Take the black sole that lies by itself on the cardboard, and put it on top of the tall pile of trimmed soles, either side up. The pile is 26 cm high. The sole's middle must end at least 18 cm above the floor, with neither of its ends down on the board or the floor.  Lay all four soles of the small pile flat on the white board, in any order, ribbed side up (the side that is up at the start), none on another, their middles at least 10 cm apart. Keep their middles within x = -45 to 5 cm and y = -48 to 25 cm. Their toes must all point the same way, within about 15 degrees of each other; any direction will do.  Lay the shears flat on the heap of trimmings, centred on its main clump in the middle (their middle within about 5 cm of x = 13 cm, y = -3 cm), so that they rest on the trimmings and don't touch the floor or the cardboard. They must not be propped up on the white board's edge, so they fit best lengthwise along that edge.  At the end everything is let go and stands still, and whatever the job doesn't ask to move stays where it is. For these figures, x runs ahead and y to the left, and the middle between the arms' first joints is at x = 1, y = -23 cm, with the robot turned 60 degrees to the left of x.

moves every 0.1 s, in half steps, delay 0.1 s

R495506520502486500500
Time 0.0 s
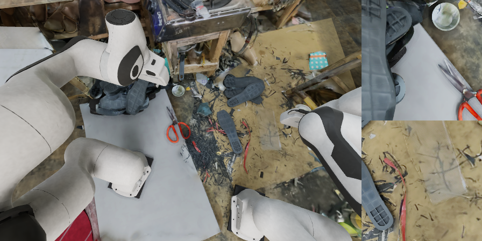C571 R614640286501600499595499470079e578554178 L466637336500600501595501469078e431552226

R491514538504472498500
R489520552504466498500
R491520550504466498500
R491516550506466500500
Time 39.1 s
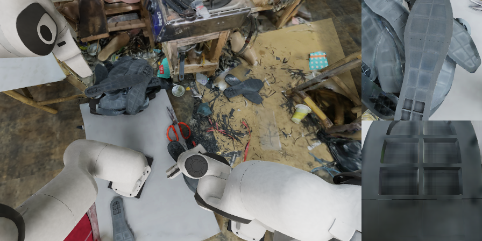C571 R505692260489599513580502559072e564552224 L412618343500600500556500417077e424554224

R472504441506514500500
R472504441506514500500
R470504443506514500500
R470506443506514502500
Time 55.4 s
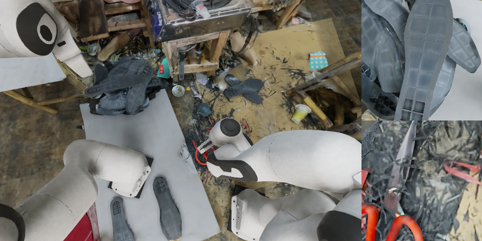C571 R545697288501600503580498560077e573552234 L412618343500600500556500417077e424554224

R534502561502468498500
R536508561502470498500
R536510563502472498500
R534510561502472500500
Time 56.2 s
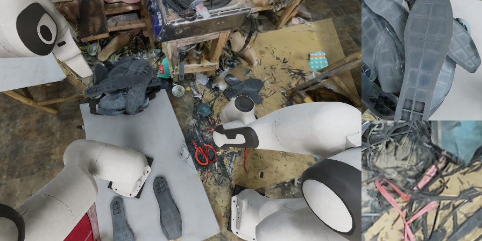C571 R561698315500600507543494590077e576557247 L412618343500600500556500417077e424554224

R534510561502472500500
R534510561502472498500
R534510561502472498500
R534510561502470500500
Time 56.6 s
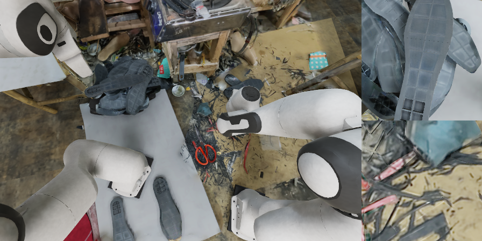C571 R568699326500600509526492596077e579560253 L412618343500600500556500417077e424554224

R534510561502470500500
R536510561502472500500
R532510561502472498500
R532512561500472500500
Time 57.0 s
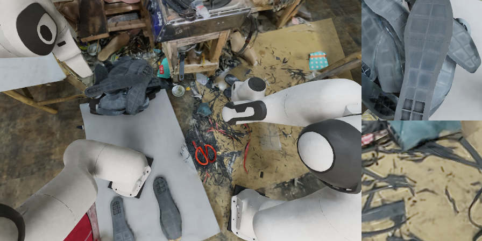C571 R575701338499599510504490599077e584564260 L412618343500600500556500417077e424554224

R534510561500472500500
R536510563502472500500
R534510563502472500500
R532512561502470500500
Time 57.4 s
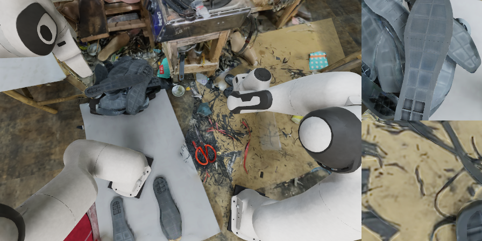C571 R583703353497599511480489597077e591571267 L412618343500600500556500417077e424554224

R534514561502472500500
R534516559502474500500
R519514535500486500500
R515512530
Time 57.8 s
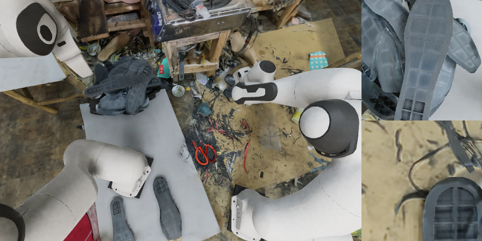C571 R589705363495599511465488593077e596577272 L412618343500600500556500417077e424554224

R515512530
R521514539
R517512524
R512508518
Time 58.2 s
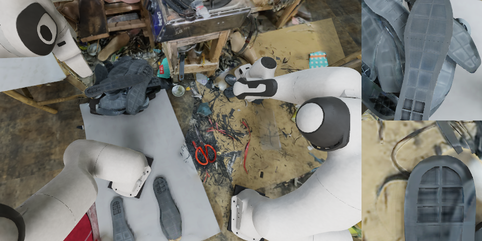C571 R592707369495599511465488593077e598581276 L412618343500600500556500417077e424554224

R510508516
R512510518
R512510514
R510506512
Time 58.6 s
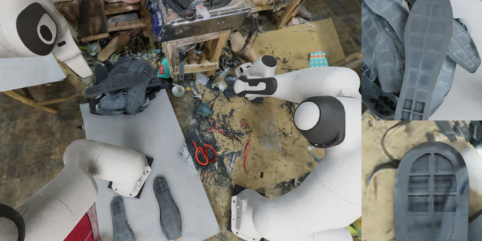C571 R594709372495599511464488593077e599584278 L412618343500600500556500417077e424554224

R508508512
R510510514
R508508512
R506504506
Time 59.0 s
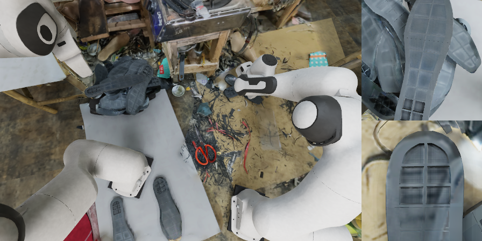C571 R595710374495599511464488593077e600586279 L412618343500600500556500417077e424554224

hold
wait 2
R502522504498498498500
R500544508
R500550512
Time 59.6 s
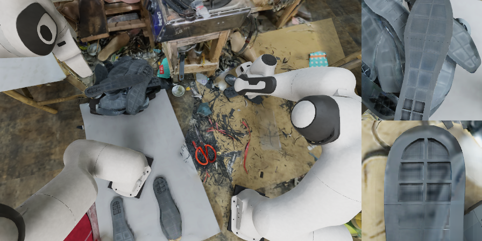C571 R596712375496599510464489592077e600588280 L412618343500600500556500417077e424554224

R500540510
R500522506
R500518504
R500518504
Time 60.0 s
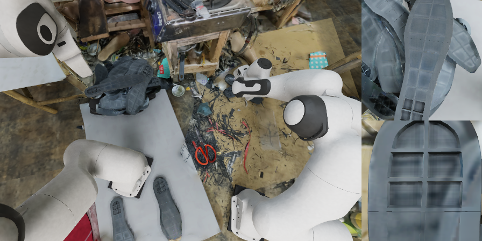C571 R596720376496599510463489592077e600594283 L412618343500600500556500417077e424554224

R500518504
R500510504
R500504504
R502500502500502500494
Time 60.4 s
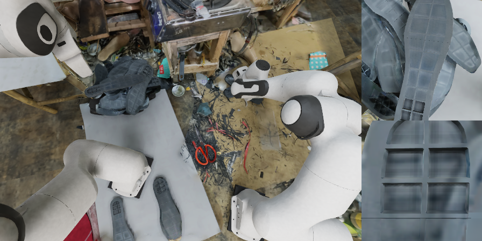C571 R595722376496599510463489592077e600596284 L412618343500600500556500417077e424554224

R502500500498502500494
R500500500498500500489
R500500502500500500489
R500500502500500500494
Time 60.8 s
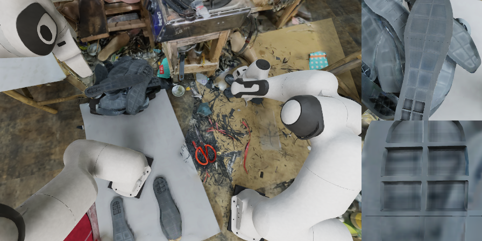C571 R596722376496599509464490593068e600596284 L412618343500600500556500417077e424554224

R500500502500500500494
R498476500500500500494
R498450500500500500504
R488422490
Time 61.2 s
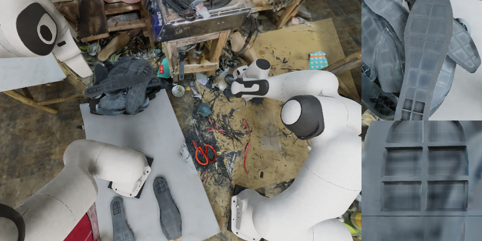C571 R595720377496599510464489593068e600594283 L412618343500600500556500417077e424554224

R480416481
R467416475
R461414471
R465424473
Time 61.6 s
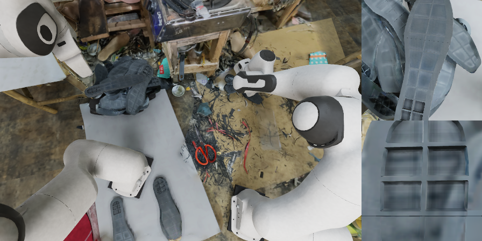C571 R590703374496599510464489593068e598583277 L412618343500600500556500417077e424554224

R473438477
R488472488
R498492492
R502502496
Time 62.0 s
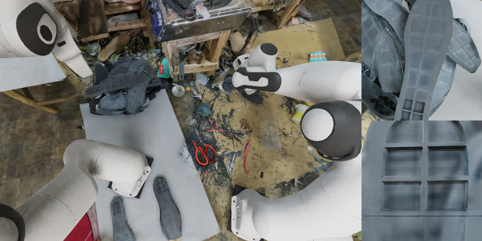C571 R586692371496599510464490593068e595575271 L412618343500600500556500417077e424554224

hold
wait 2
R478500485500510500500
R457500473500522502500
R437500462500526500500
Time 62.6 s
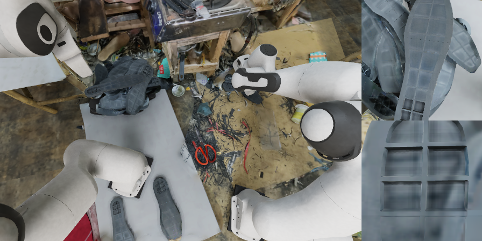C571 R583693370496599510469490595068e594574270 L412618343500600500556500417077e424554224

R441498462498526500500
R445498464498528500500
R445500464498528502500
R443500462500528502500
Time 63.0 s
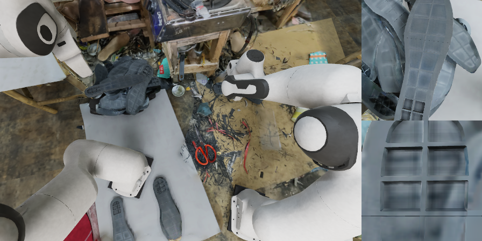C571 R569693361497600509492491599068e586570267 L412618343500600500556500417077e424554224

R443500462500528500500
R445498464500528500500
R443498464498526500500
R445500464498526502500
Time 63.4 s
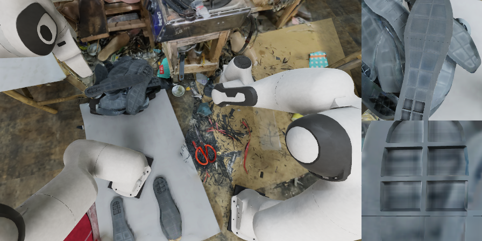C571 R556693354497600509513492599068e580568264 L412618343500600500556500417077e424554224

R447500465498528502500
R445500464500528500500
R443498462500528500500
R443500462500528500500
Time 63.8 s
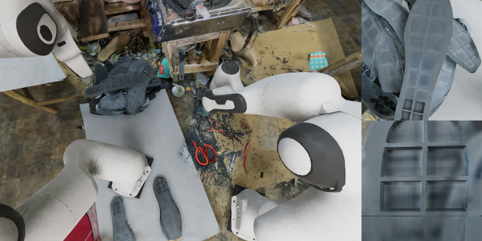C571 R543694347498600508533493594068e574567261 L412618343500600500556500417077e424554224

R445500464498528502500
R445500466498528502500
R443498464498526502500
R445498462498526500500
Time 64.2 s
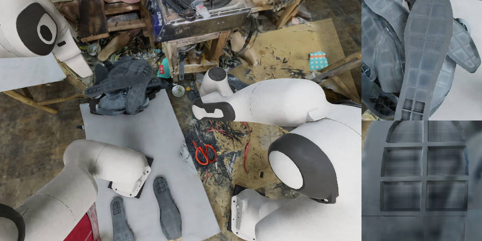C571 R532694340498600507550495586068e568566259 L412618343500600500556500417077e424554224

R445500464498528500500
R445500464500528500500
R443500464500528500500
R445500464498528502500
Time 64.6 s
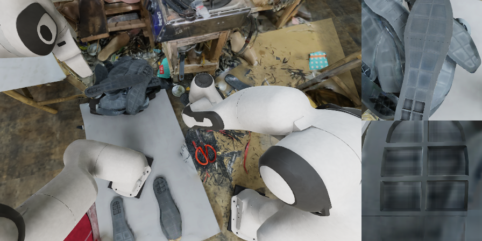C571 R518694332499600507569496572068e562566255 L412618343500600500556500417077e424554224

R445500466498528502500e482500490
R445500466498528500500
R443502466498526500500
R441504466498528500500
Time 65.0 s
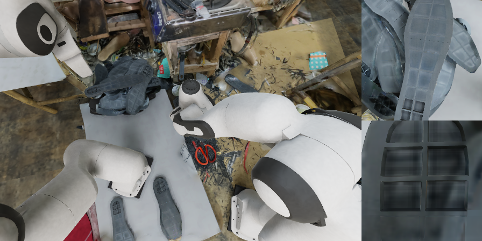C571 R506694324498600505582498557068e557566252 L412618343500600500556500417077e424554224

R443504468498530502500
R445506468500528500500
R443510468498528500500
R445518468500518500500
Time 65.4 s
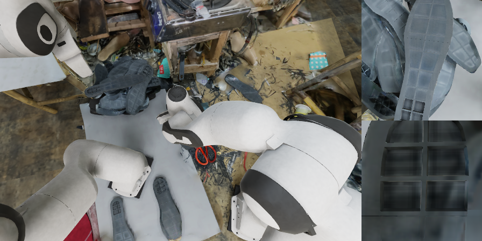C571 R495695318498600505592500540068e552567250 L412618343500600500556500417077e424554224

R445522472
R472514485
R478518489
R478520489
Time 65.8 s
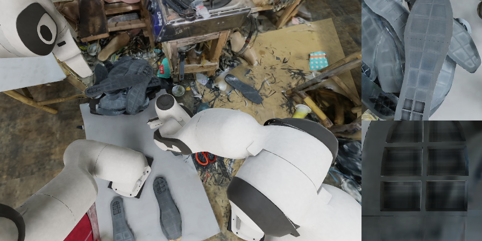C571 R486699313498600505594500535068e546570249 L412618343500600500556500417077e424554224

R472526485
R478524489
R492520500
R496520500
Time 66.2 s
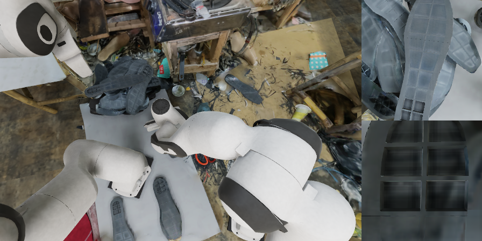C571 R481704310498600505594500535068e542574250 L412618343500600500556500417077e424554224

R496512498
R498508498
R500510500
R502512500
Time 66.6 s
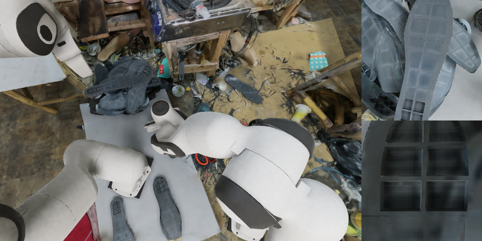C571 R481707310498600505594500535068e541575250 L412618343500600500556500417077e424554224

R500514502
R500512502
R500512502
R500508502500500500514
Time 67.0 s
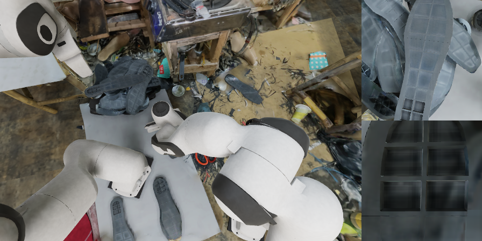C571 R481709310498600505594500535068e540577251 L412618343500600500556500417077e424554224

R500500500500500500511
R500498500500500500509
hold
hold
